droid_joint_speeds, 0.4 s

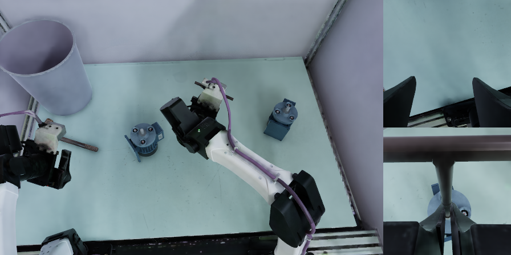R joints 46 108 92 -36 57 51, 406 -65 204, 84 -34 -42, -40 -91 -7, 7. L joints 22 59 59 -66 16 33, 199 355 175, 48 -12 -87, -25 -97 0, 70. Camera -41 -21 926, 47 0 -88, 4 -100 2

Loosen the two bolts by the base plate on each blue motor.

[0.01, 0.04, -0.11, -0.05, 0.04, 0.22, 1.00, 0.00, 0.00, 0.00, 0.00, 0.00, 0.00, 0.22]
